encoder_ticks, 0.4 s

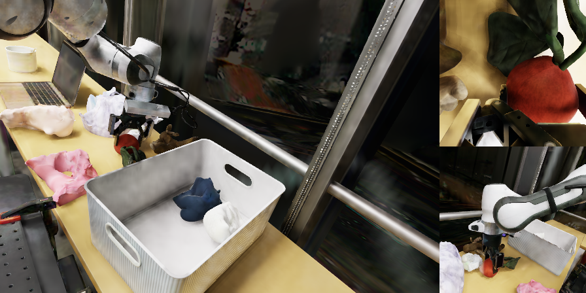R joints 20 60 13 -69 -12 118 -50, 613 348 40, -17 -6 -98, -98 11 16, 74. Camera 299 -412 538, 61 63 -48, 78 -59 22
2276,2736,2199,1263,1917,3390,1479,74

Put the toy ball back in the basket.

2282,2742,2192,1271,1930,3397,1471,30
